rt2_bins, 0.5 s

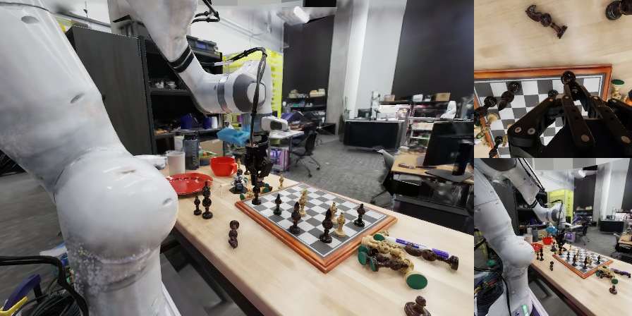R 395 92 131, 3 0 -100, 21 98 1, 16. Camera -33 -309 361, 64 73 -25, 75 -66 -1

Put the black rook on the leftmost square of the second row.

0 162 150 120 129 128 129 255
